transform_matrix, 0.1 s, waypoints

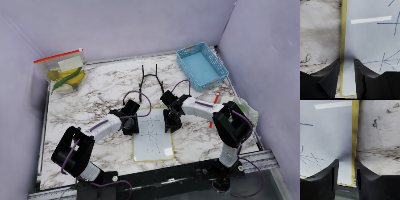R 223 -70 16, 0 20 -98, -2 -98 -20, 30. L 224 118 18, 23 -17 -96, 4 -98 18, 30. Camera -105 48 971, 48 -3 -88, -8 -100 -1
right matrix: 1.000 -0.023 -0.003 0.223 -0.022 -0.980 0.200 -0.070 -0.007 -0.199 -0.980 0.016; gripper: 0.030
left matrix: 0.973 0.043 0.227 0.224 0.082 -0.983 -0.165 0.118 0.216 0.180 -0.960 0.018; gripper: 0.030

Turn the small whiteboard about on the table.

right matrix: 0.999 -0.011 0.046 0.235 -0.024 -0.958 0.286 -0.041 0.041 -0.287 -0.957 0.021
left matrix: 0.973 0.014 0.232 0.226 0.082 -0.955 -0.284 0.088 0.217 0.295 -0.930 0.023
